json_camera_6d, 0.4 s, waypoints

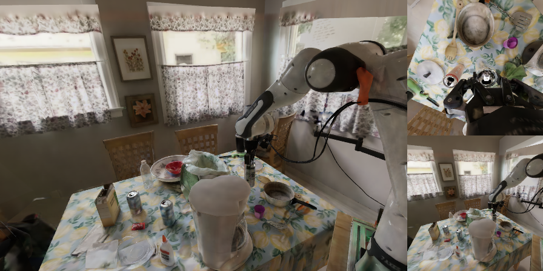R 264 170 982, 7 93 36, -51 34 -79, 57. Camera 722, -7 -93 -36
{"arm": {"position": [0.264, 0.170, 0.982], "rotation": [0.860, 0.127, -0.494, -0.506, 0.339, -0.793], "gripper": 0.057}}

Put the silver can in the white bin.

{"arm": {"position": [0.199, 0.040, 0.946], "rotation": [0.907, 0.075, -0.414, -0.414, 0.340, -0.845], "gripper": 0.056}}
